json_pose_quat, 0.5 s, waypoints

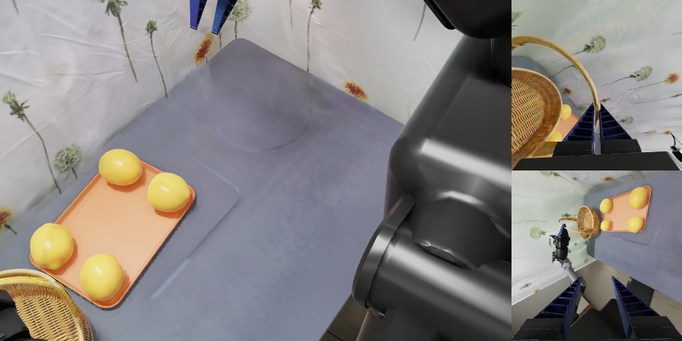R 415 7 451, -7 70 -72, -1 -72 -70, 59. L 494 448 297, 96 -19 -20, 12 -37 92, 9. Camera 42 450 968, 29 -45 -84, -84 -55 0
{"right": {"position": [0.415, 0.007, 0.451], "rotation": [0.376, -0.926, -0.006, 0.034], "gripper": 0.059}, "left": {"position": [0.494, 0.448, 0.297], "rotation": [0.411, 0.674, 0.383, 0.480], "gripper": 0.009}}

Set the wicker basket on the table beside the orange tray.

{"right": {"gripper": 0.060}, "left": {"position": [0.495, 0.448, 0.281], "rotation": [0.411, 0.673, 0.384, 0.480], "gripper": 0.000}}
